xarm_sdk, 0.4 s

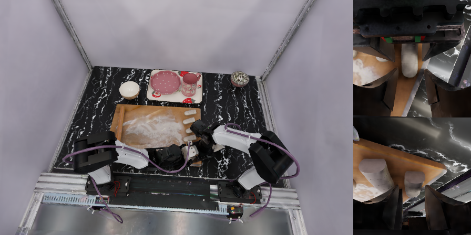R 146 -89 35, -7 12 -99, -92 -40 1, 46. L 127 -58 34, 31 -75 -58, -93 -37 -1, 46. Camera -162 1 934, 51 0 -86, 4 -100 2
right.set_servo_cartesian([146.2, -88.5, 34.7, 179.3, 8.0, -66.6])
right.set_gripper_position(443)
left.set_servo_cartesian([127.2, -58.1, 34.0, -179.1, -54.3, -68.8])
left.set_gripper_position(445)

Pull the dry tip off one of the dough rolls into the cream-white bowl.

right.set_servo_cartesian([143.7, -88.8, 30.2, 179.2, 8.0, -67.3])
right.set_gripper_position(437)
left.set_servo_cartesian([129.9, -60.9, 36.9, -179.8, -54.7, -67.2])
left.set_gripper_position(431)
